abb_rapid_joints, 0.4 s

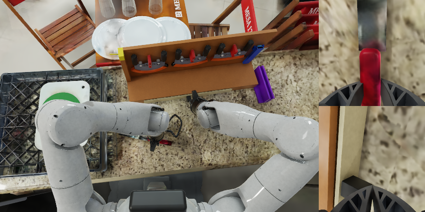R joints 39 -55 -72 -117 -134 -21 -2, 451 -163 30, 49 17 -85, -81 -27 -52, 0. L joints -35 -84 48 -111 91 -33 26, 270 0 19, -14 -6 -99, 97 -21 -13, 25. Camera 137 4 974, 30 -1 -95, 0 -100 1
T_ROB_R: MoveAbsJ [38.9,-55.4,-72.0,-117.0,-134.5,-21.2,-1.7], vmax, fine, tool0;
T_ROB_R: g_MoveTo 0.0;
T_ROB_L: MoveAbsJ [-34.6,-84.1,48.0,-111.3,91.4,-33.4,25.9], vmax, fine, tool0;
T_ROB_L: g_MoveTo 25.0;

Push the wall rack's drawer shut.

T_ROB_R: MoveAbsJ [46.1,-52.1,-73.1,-123.6,-132.4,-23.1,-2.5], vmax, fine, tool0;
T_ROB_R: g_MoveTo 12.8;
T_ROB_L: MoveAbsJ [-34.9,-84.0,47.9,-111.4,91.3,-33.4,26.1], vmax, fine, tool0;
T_ROB_L: g_MoveTo 37.6;
